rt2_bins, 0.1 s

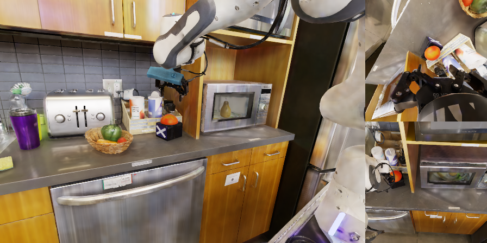R 658 135 212, 37 -28 -88, 82 55 17, 86. Camera -33 616 349, 75 -60 -28, -61 -79 5

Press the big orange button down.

0 128 128 128 128 128 128 0
